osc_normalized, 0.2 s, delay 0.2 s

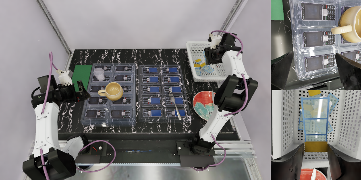R 492 -452 168, 64 -10 -76, 9 -98 20, 44. L 242 316 180, 65 -27 -71, -4 -95 32, 84. Camera -122 9 856, 51 2 -86, 1 -100 -2

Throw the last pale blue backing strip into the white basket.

[0.091, -0.061, -0.127, -0.002, 0.025, 0.002, 0.06, 0.000, 0.000, 0.000, 0.000, 0.000, 0.000, -1.00]
